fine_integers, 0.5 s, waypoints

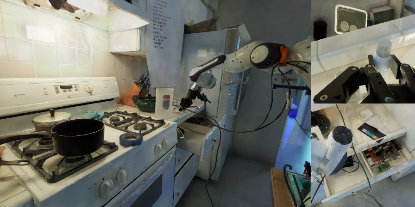R 706 -373 50, 40 22 -89, 11 95 28, 31. Camera 262 658 328, 54 -81 -21, -83 -56 5
70630,-37266,4952,2324,27191,3632,3142

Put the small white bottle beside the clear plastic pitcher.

72307,-38251,3095,1828,27057,3858,32
